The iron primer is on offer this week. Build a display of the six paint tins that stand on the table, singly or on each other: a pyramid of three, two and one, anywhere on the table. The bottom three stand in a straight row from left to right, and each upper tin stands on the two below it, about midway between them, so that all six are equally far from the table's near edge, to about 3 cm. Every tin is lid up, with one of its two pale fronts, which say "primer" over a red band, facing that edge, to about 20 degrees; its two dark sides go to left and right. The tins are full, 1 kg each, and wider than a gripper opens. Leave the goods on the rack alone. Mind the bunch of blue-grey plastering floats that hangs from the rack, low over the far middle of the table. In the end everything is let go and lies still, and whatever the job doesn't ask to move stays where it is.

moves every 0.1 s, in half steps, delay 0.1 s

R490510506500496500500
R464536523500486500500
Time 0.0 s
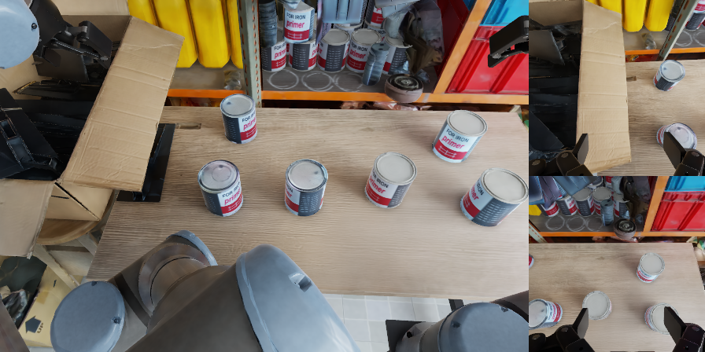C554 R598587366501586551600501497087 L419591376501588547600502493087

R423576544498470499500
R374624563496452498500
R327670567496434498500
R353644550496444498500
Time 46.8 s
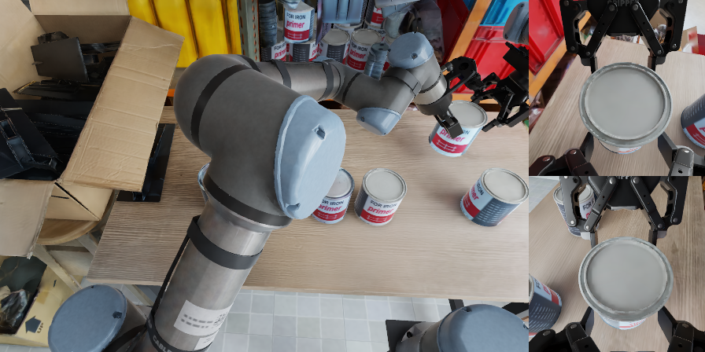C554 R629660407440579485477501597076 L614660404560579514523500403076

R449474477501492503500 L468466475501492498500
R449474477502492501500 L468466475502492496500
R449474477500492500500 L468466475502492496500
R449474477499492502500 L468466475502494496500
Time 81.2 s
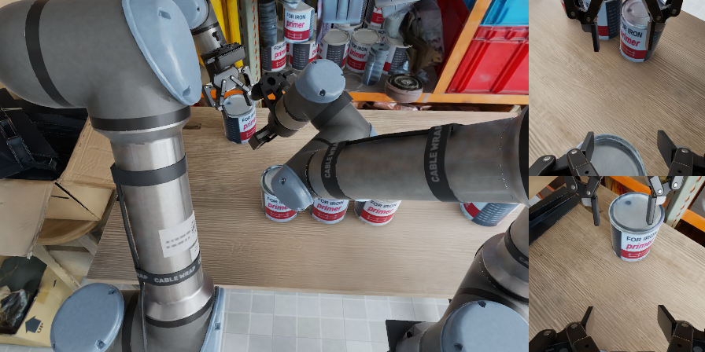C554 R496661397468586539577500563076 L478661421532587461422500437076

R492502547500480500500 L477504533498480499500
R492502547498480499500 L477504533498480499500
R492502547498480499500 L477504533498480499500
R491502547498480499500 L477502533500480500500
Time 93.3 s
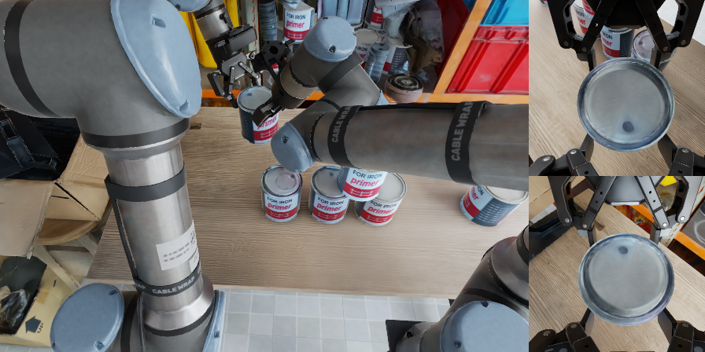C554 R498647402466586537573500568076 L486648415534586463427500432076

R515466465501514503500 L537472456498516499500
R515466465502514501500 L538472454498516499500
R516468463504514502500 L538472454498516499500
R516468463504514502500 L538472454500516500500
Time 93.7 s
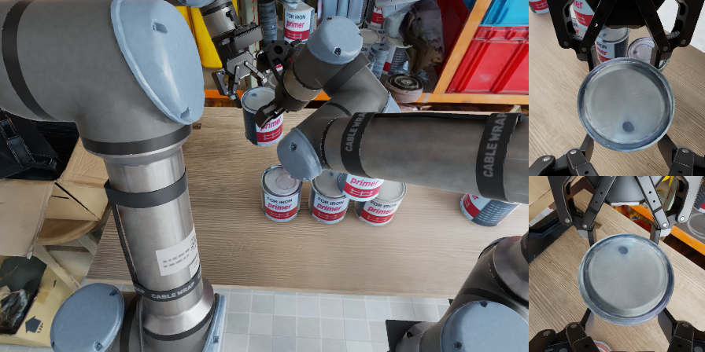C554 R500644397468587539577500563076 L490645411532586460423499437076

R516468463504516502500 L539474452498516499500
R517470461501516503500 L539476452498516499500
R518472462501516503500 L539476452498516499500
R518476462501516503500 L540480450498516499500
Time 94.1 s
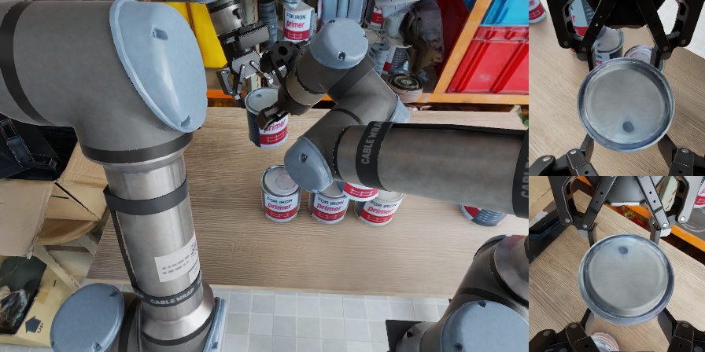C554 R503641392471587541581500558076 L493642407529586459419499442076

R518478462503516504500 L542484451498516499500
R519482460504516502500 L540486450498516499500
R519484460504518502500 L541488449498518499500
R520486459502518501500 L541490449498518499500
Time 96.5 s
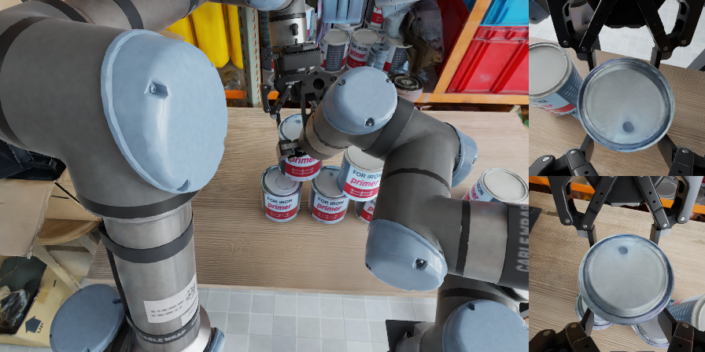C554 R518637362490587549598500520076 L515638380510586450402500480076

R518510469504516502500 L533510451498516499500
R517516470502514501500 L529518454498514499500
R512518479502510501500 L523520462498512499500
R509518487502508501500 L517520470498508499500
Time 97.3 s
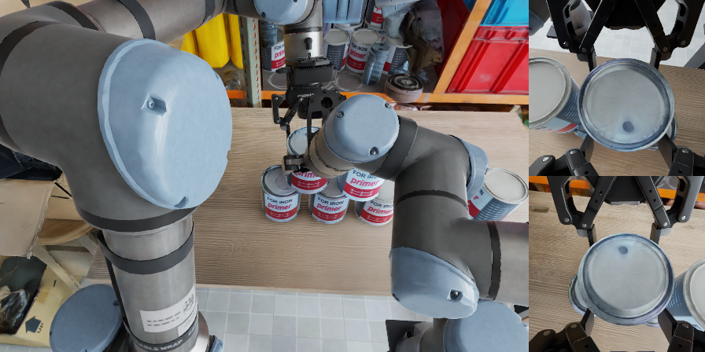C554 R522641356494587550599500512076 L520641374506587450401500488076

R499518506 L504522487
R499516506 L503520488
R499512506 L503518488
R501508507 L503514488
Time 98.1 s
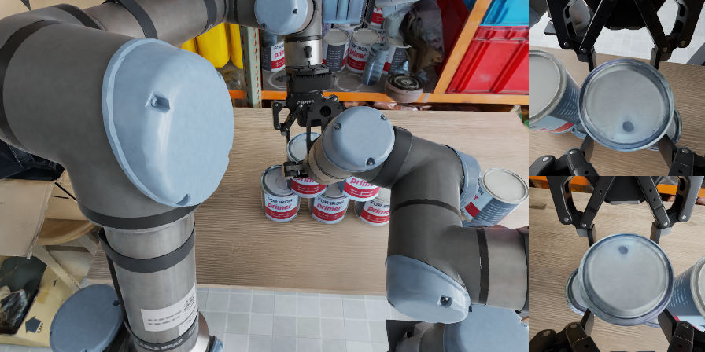C554 R522645356494587550599500512076 L520645374506587450401500488076

R501502498500500500500 L501504498499500502500
R500504496 L501502503
R502500487 L499500511
R503498479 L497498519
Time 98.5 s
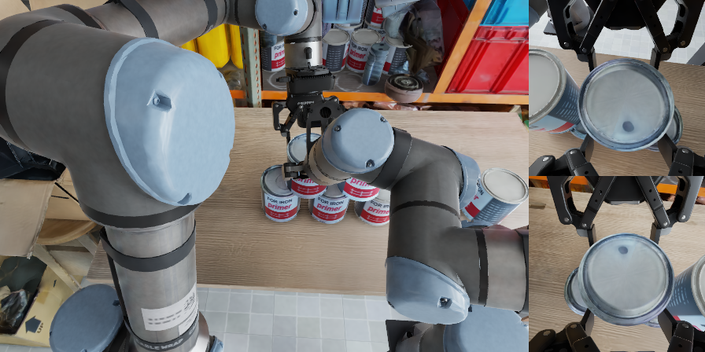C554 R522646356495587550599500511076 L520646374506586450401500488076

R504488478 L498486521
R503476479 L497476521
R503466481 L497466519
R502458483 L497460516
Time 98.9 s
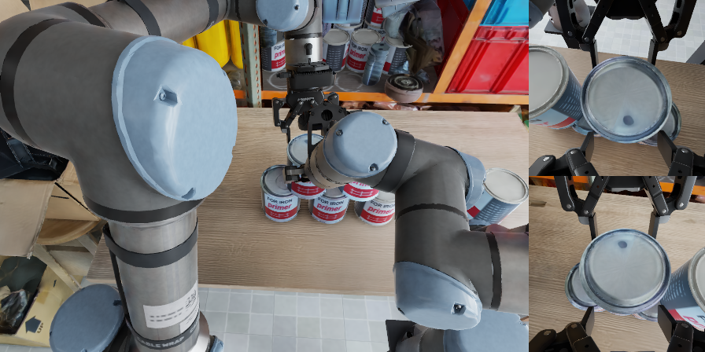C554 R522645353495587549599499512076 L520645376506586450401500488076

R501454485 L497456516
R501452485 L497454516
R501452485 L497454516
R502450483 L497454516
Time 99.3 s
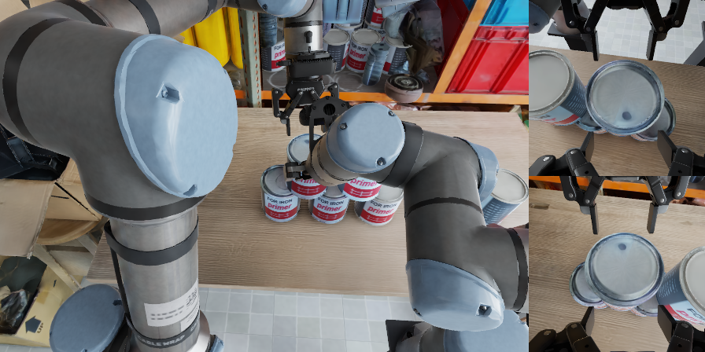C554 R522640351495587549599499512076 L520639378506586450401500488076

R502460487 L498462513
R502472492 L498474508
R500482496 L498484504
R501490498 L499492502
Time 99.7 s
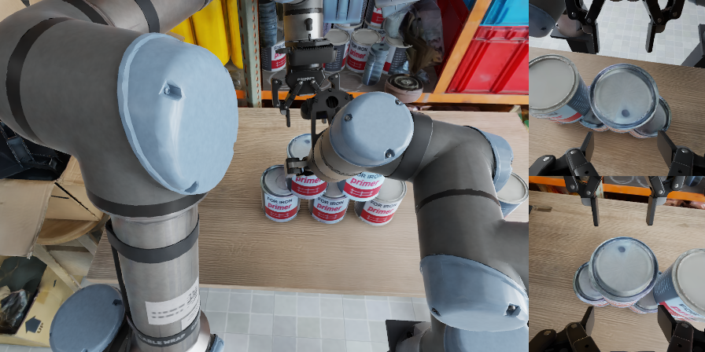C554 R522635350495587549599499512076 L520635380506586450401500488076

R501494498
R500496500
hold
hold
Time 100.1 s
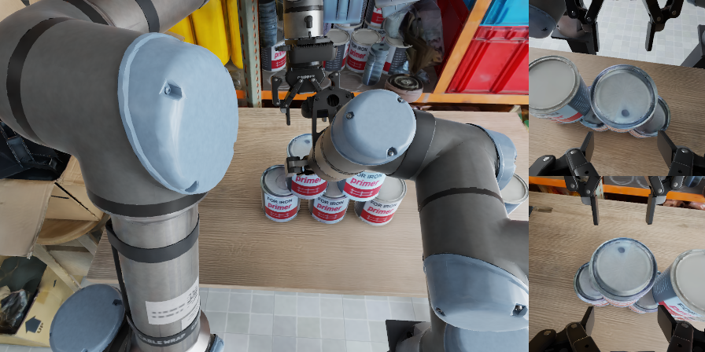C554 R522634350495587550599500512076 L519634380506586450401500488076

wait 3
R510502503500488500500 L499502502501488498500
R522502506500478500500 L499502502501478498500
R528504507500472500500 L499504502501472498500
R536504509500466500500 L500500500500466500500
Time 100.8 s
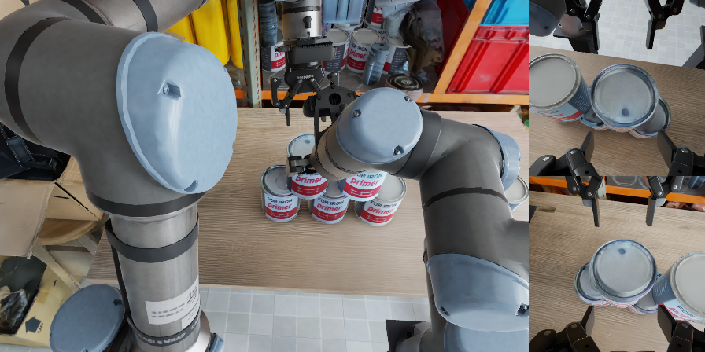C554 R523634350492587550599500515076 L519634380507586450401500485076

R539504510500462500500 L500500500500462500500
R543504512500460500500 L500500500500460500500
R545504513500456500500 L501498498500456500500
R545502513500456500500 L502498496500456500500
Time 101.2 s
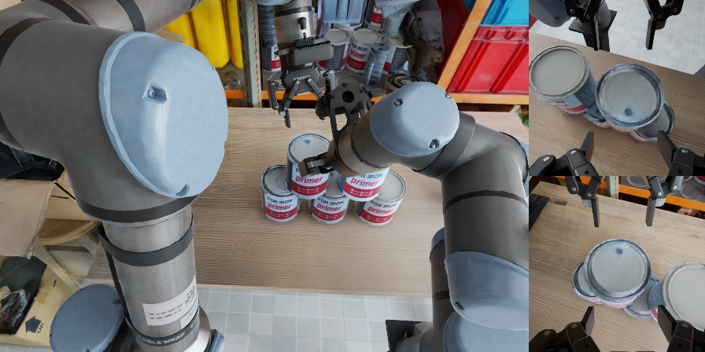C554 R528634351485587548595500530076 L519635380515586452405500470076

R544502515500456500500 L502498496500454500500
R544502515500454500500 L503498495500454500500
R545502518500454500500 L504498493500454500500
R543502517500454500500 L504500493500454500500
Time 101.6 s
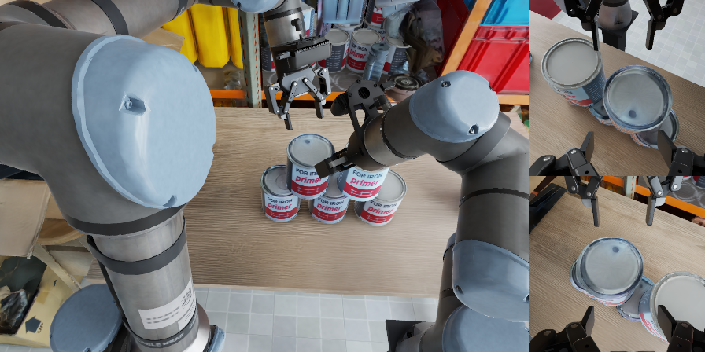C554 R533634353476587544588500547076 L519635380523586456412500453076

R544502519500454500500 L504500491500454500500
R544502519500454500500 L505500489500454500500
R542502518500454500500 L506498487500454500500
R541502520500454500500 L507498486500454500500
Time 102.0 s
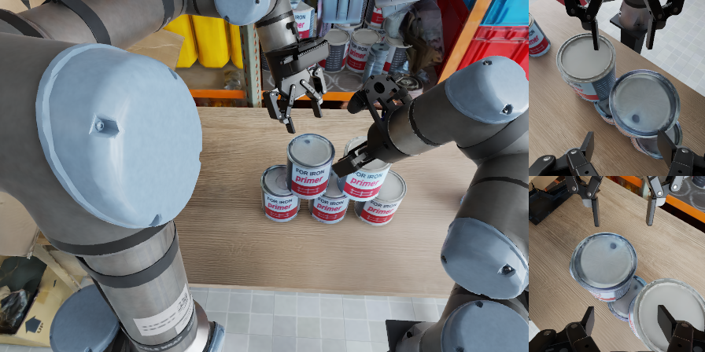C554 R538634355468587538577500563076 L520635379531587461423499437076

R541500520500454500500 L508498484501454498500
R540500522500456500500 L510498485501456498500
R540500522500454500500 L511498483501454498500
R540500522502454501500 L513500482500454500500
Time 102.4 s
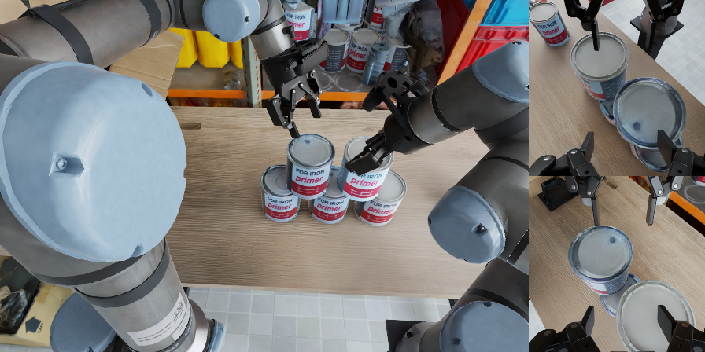C554 R543634358462587532564500577076 L521635377538587468436500423076

R539502521502456501500 L513500482500456500500
R540502522500454500500 L516500481500454500500
R540502522499454502500 L519498480500454500500
R540502524499456502500 L519498478500456500500
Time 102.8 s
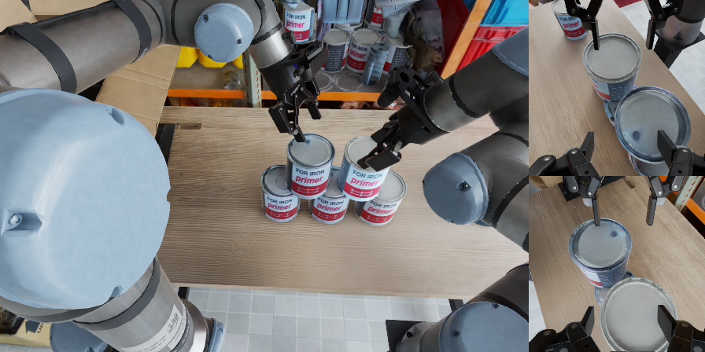C554 R548634360457587524548499588076 L522635376544587476452500412076

R540502524499454502500 L523498476500454500500
R540502524499454502500 L526498475500454500500
R538502523500456500500 L526498475500456500500
R540502524500454500500 L530500475501454498500
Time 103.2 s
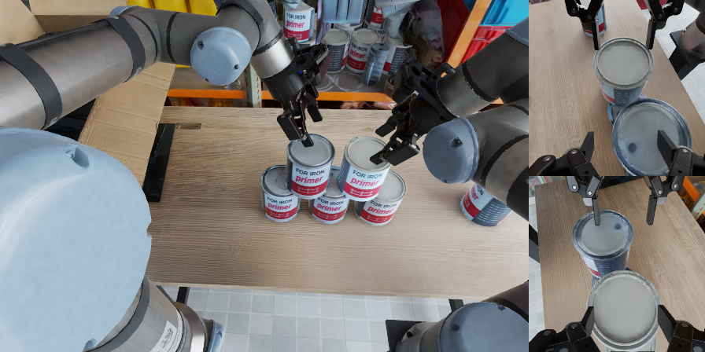C554 R553634363453587515530500595076 L525635373547587484469500405076

R540500524500454500500 L532500476501454498500
R538500523500456500500 L532500476501456498500
R539500521499456502500 L535500475500456500500
R539502521499456502500 L537498474500456500500
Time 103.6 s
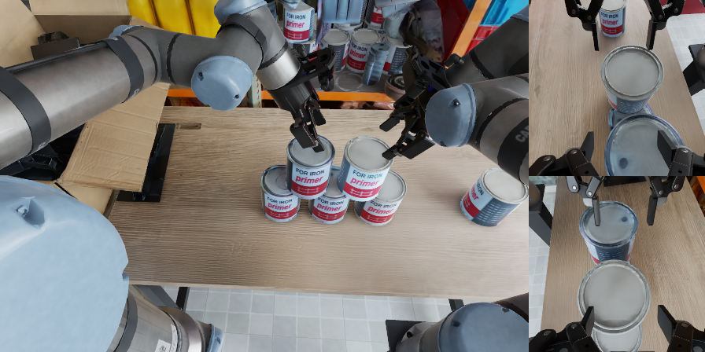C554 R557634366451587506512500599076 L528635371549587494488500401076

R539502521499456502500 L538498472500454500500
R539502521499456502500 L540498473500456500500
R539502521500456500500 L542498474500456500500
R537502520498458499500 L542500474501458498500
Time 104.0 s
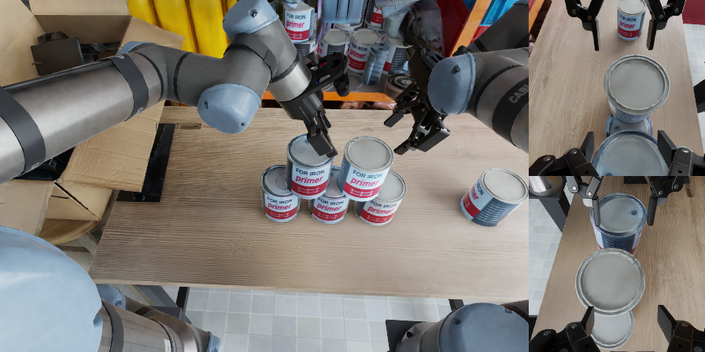C554 R562634369450587497493500600076 L533635368549587503507500400076

R536502518498460499500 L544500475501460498500
R536502518498462499500 L544500475501462498500
R534502517499464502500 L545498477500464500500
R535502515499464502500 L545498477500464500500
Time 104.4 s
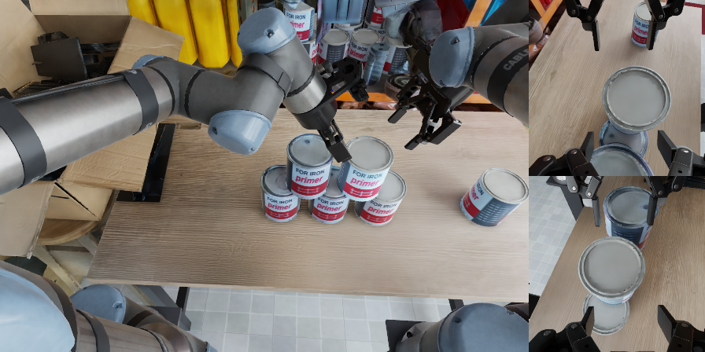C554 R566634371452587488476500597076 L538635365548587512524500403076

R533502514499466502500 L545500480500466500500
R533502514500466500500 L545500480500466500500
R531502513500468500500 L545500480500468500500
R531502513500468500500 L545500480500468500500
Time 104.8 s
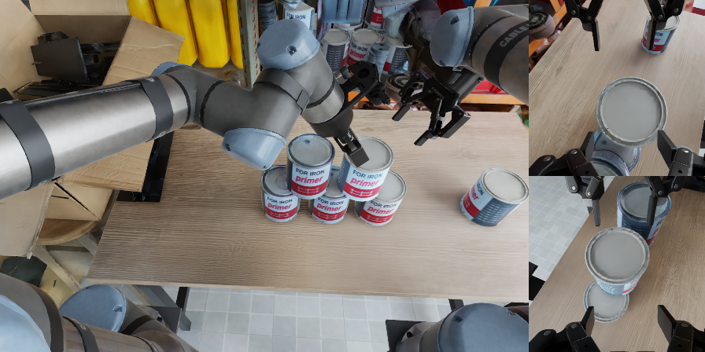C554 R570634373454587481462500593076 L543635362546587519538500407076

R532502511498470499500 L547498481501468498500
R532502511498470499500 L546498483501470498500
R530502510498470499500 L548498483501470498500
R530502510500472500500 L548498483501472498500
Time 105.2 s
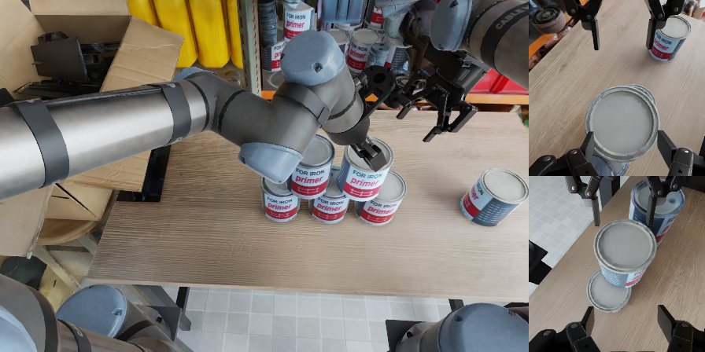C554 R574634374457587476451500587076 L548635360543587525550500413076

R531502509499472502500 L548498483500472500500
R530502508499472502500 L548498483500472500500
R530502508499472502500 L547498485500474500500
R530502508498474499500 L547498485500474500500
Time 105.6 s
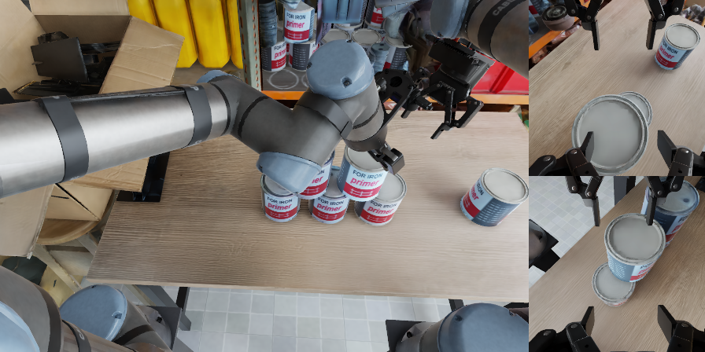C554 R577634376460587471440500580076 L554635359540587530559500420076

R532502507498476499500 L549498486501476498500
R532502507498478499500 L548500488501476498500
R533502505500480500500 L548500488501480498500
R537502502500484500500 L550500489500484500500
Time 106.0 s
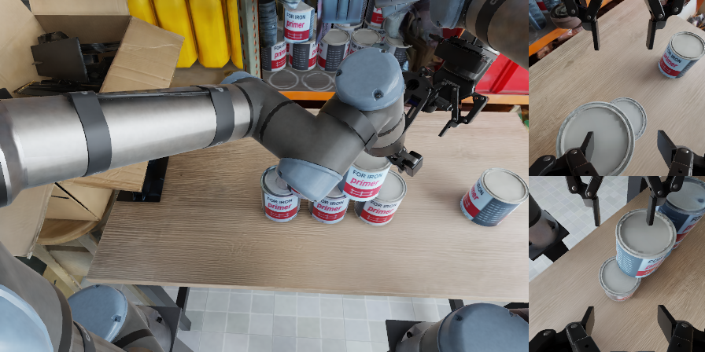C554 R581634377463587466432500574076 L559635357537587534568500426076

R539502501500486500500 L549498491500486500500
R542502501500490500500 L551498492500490500500
R545502500500494500500 L550500493500494500500
R546502498 L550500493
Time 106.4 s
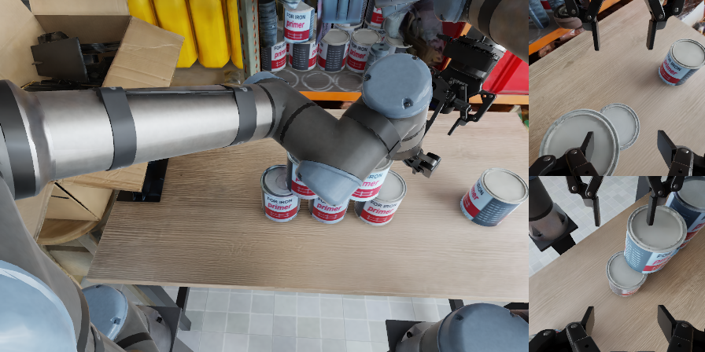C554 R586634377465587464428500569076 L565635356534587536572500431076

R548502497 L550500493
R548502497 L550500493
R548502497 L550500493
R549502495 L549500495
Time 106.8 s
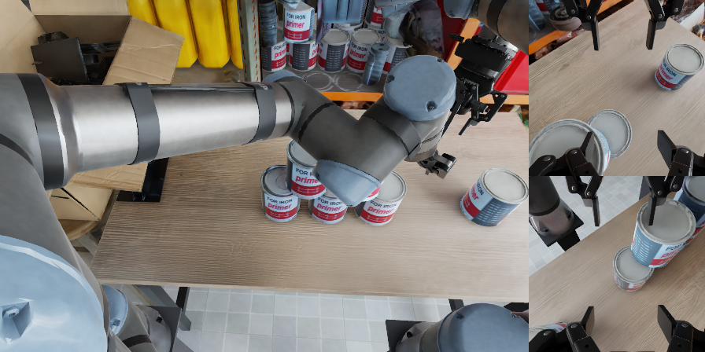C554 R591634377466587464427500569076 L571635356534587536573500431076

R551502496 L551500496
R549502495 L549500495
R549506495 L549502495
R548510497 L549506495
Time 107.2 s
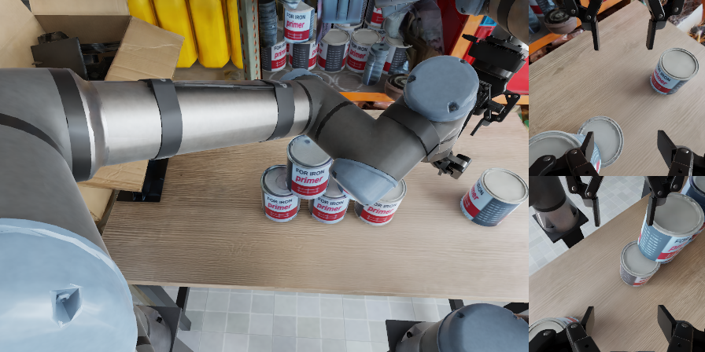C554 R597634376466587464427500569076 L577635355534587536573500431076

R548512497 L549508495
R546516496 L547514494
R546520496 L547518494
R544524497 L545520495
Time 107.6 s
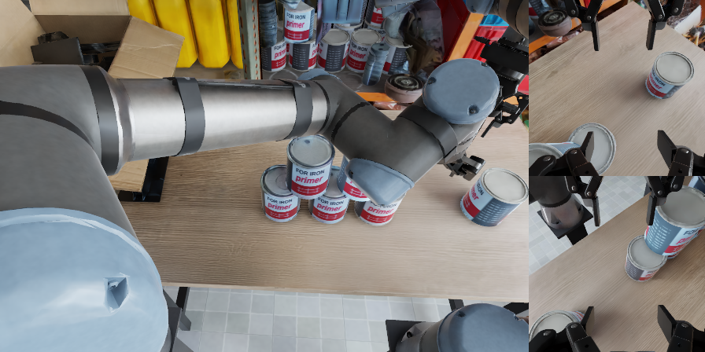C554 R603636376466587464427500569076 L582636355534587536573500431076

R544526497 L545522495
R544528497 L545524495
R542528496 L543524494
R542528496 L543524494
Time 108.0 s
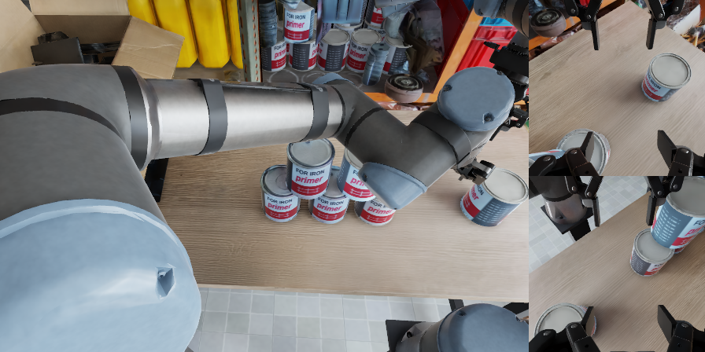C554 R608638376466587464427500569076 L588639355534587536573500431076

R542528496 L543524494
R542528496 L542524496
R542530496 L544524497
R542530496 L544524497
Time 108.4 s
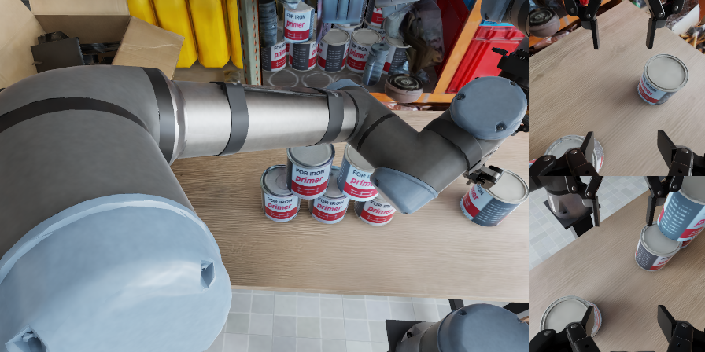C554 R613641375466587464427500569076 L593642354534587536573500431076

R542530496 L544524497
R542530496 L545524495
R542530496 L543524494
R542528496 L543524494
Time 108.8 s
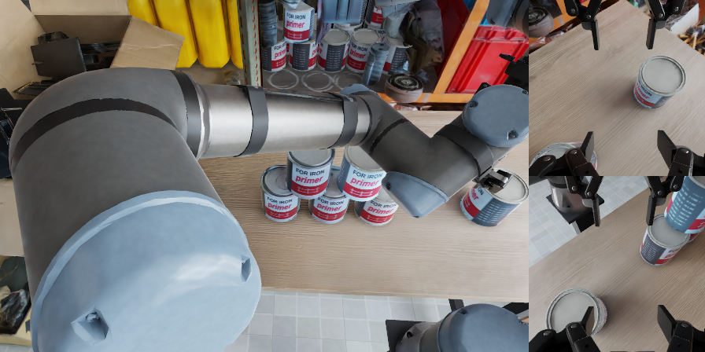C554 R618644375466587464427500569076 L598645354534587536573500431076

R542528496 L543526494
R542528496 L545526495
R542528496 L542526496
R544528497 L544524497
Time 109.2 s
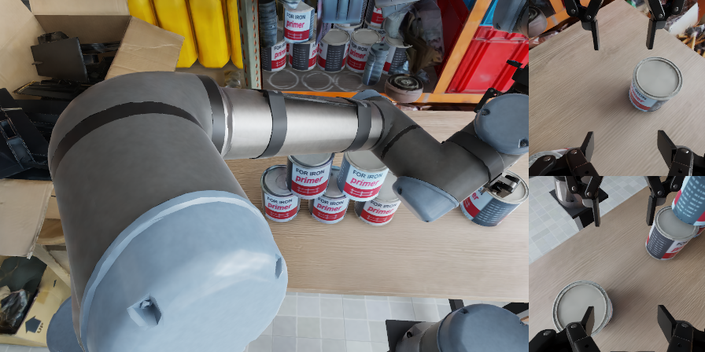C554 R623648375466587464427500569076 L603648354534587536573500431076

R544528497 L544524497
R543528499 L543524494
R541528498 L543524494
R541528498 L543524494
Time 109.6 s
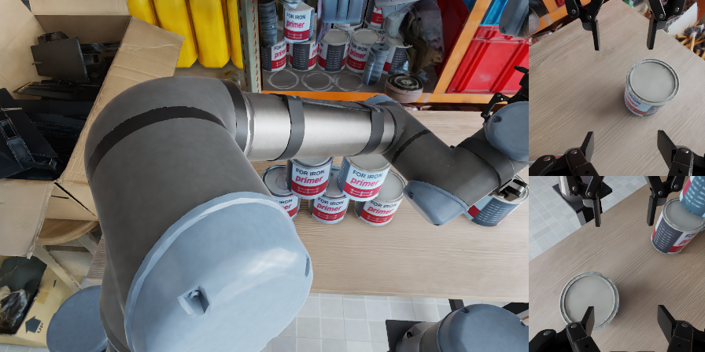C554 R628651374466587464427500569076 L608651353534587536573500431076

R541528498 L543524494
R532522498 L533518496
R530520497 L533518496
R530520497 L530518497
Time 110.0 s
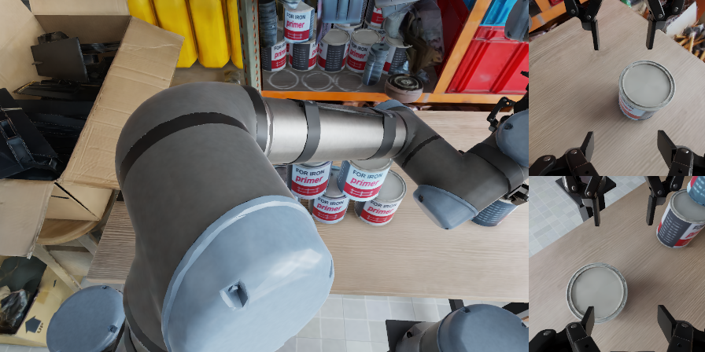C554 R633654374466587464427500569076 L612654353534587536573500431076

R530520497 L530518497
R530520499 L530518497
R523516498 L524514496
R521516499 L522512495
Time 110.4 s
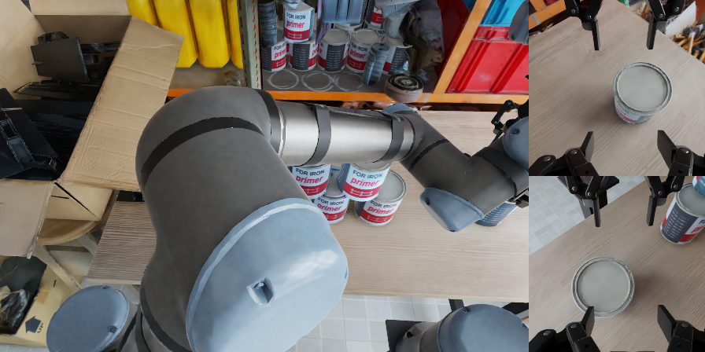C554 R636656374466587464427500569076 L616656353534587536573500431076

R519514498 L520512496
R519514498 L520510496
R519514498 L520510496
R519514498 L520510496
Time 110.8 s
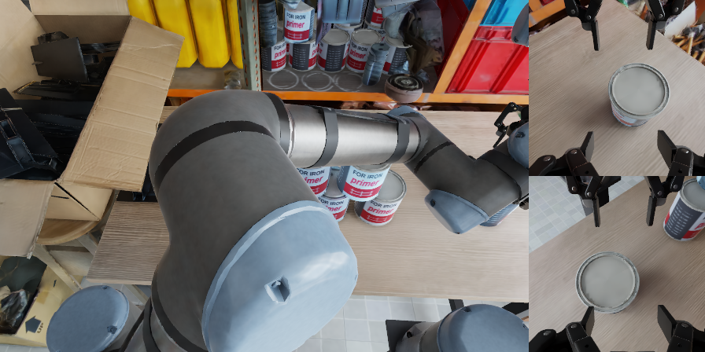C554 R638657374466587464427500569076 L618658353534587536573500431076

R519512498 L518510495
R516512499 L517510497
R513510500 L512508497
R512510499 L512506497
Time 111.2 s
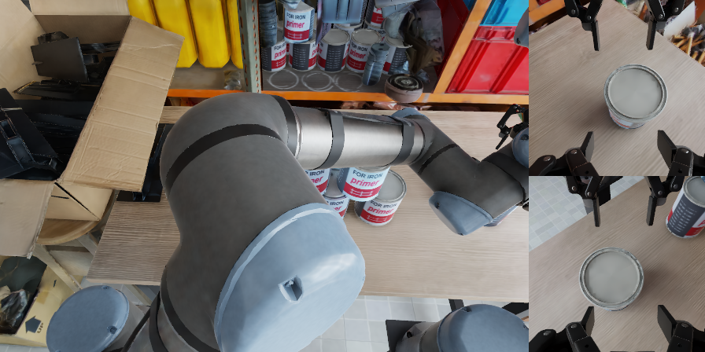C554 R640658374466587464427500569076 L620659353534587536573500431076

R510508498 L511506496
R510508498 L511506496
R510508498 L511506496
R510508498 L509506495
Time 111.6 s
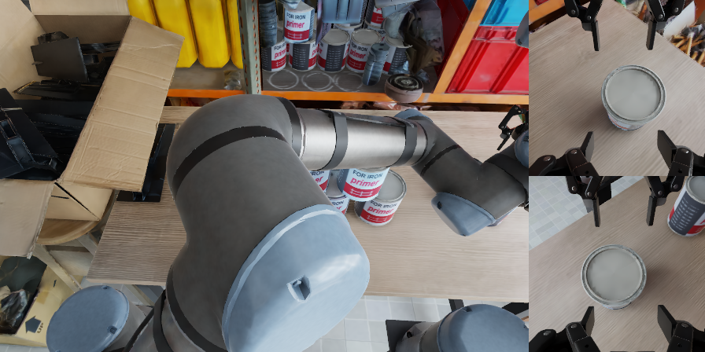C554 R642659374466587464427500569076 L621660353534587536573500431076

R509508500 L508504497
R507508499 L508504497
R507508499 L508504497
R507506499 L508504497
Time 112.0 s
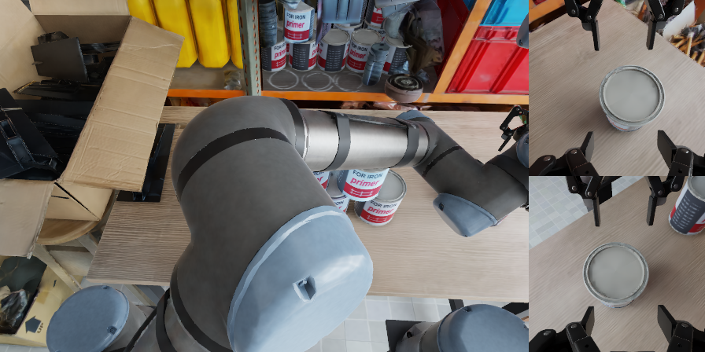C554 R643660374466587464427500569076 L622660353534587536573500431076

R507506499 L508504497
R507506499 L508504497
R507506499 L508504497
R507508499 L508504497
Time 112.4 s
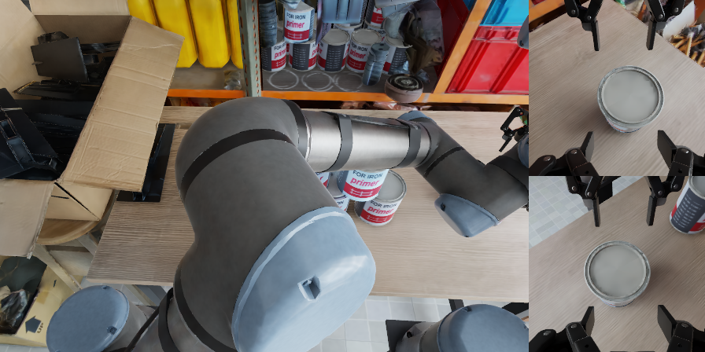C554 R643660374466587464427500569076 L623661353534587536573500431076

R507508499 L508504497
R507506499 L506504496
R505504498 L506502496
R503504499 L504502497
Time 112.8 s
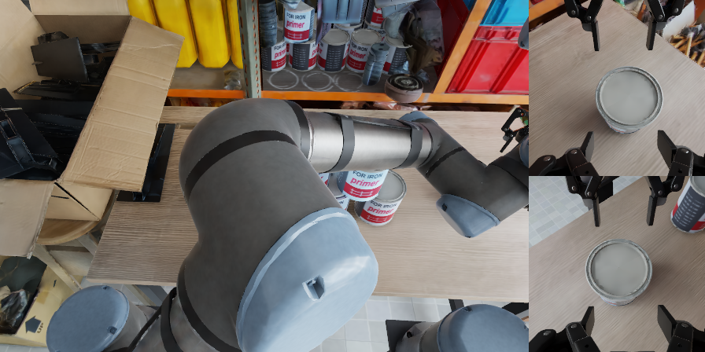C554 R644661374466587464427500569076 L624661353534587536573500431076

L504500497
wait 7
R499510493 L503512499
R499520488 L506522496
R498530481 L511530496
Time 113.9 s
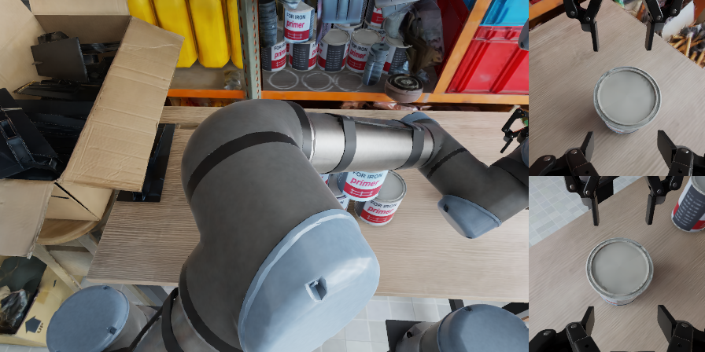C554 R644662373466587464427500569076 L625662352534587536573500431076

R496536480 L512538499
R495540482 L513542502
R494542484 L512544503
R494544486 L511544505
